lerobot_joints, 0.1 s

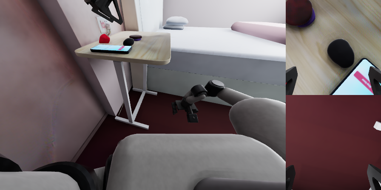R joints -3 74 -7 -142 -24 -51 -92, 343 -188 -342, -2 -2 -100, 1 100 -2, 89. L joints -91 62 -37 -98 48 68 -67, 503 173 96, 38 -53 -76, -82 -57 -1, 89. Torso joints 80. Base. Camera 63 61 114, 70 0 -72, 0 -100 0
{"right_j1.pos": -3.4, "right_j2.pos": 74.3, "right_j3.pos": -7.2, "right_j4.pos": -141.6, "right_j5.pos": -23.9, "right_j6.pos": -50.6, "right_j7.pos": -92.4, "right_grip.pos": 99, "left_j1.pos": -90.7, "left_j2.pos": 61.9, "left_j3.pos": -37.5, "left_j4.pos": -97.7, "left_j5.pos": 47.9, "left_j6.pos": 68.3, "left_j7.pos": -67.3, "left_grip.pos": 99, "t1.pos": 80.0, "forward.pos": 0.0, "left.pos": 0.0, "turn_left.pos": 0.0}

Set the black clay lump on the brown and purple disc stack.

{"right_j1.pos": -3.4, "right_j2.pos": 74.3, "right_j3.pos": -7.2, "right_j4.pos": -141.6, "right_j5.pos": -23.9, "right_j6.pos": -50.6, "right_j7.pos": -92.4, "right_grip.pos": 100, "left_j1.pos": -90.7, "left_j2.pos": 61.9, "left_j3.pos": -37.5, "left_j4.pos": -97.7, "left_j5.pos": 47.9, "left_j6.pos": 68.3, "left_j7.pos": -67.3, "left_grip.pos": 99, "t1.pos": 80.0, "forward.pos": 9.9, "left.pos": -1.0, "turn_left.pos": -0.6}
